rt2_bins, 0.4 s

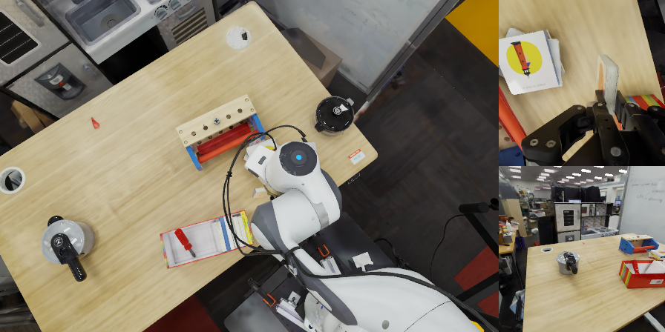R 404 -99 156, 1 9 -100, -85 52 4, 13. Camera 368 15 1044, 14 -12 -98, -66 -75 0

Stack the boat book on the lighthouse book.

0 140 113 129 155 136 79 255
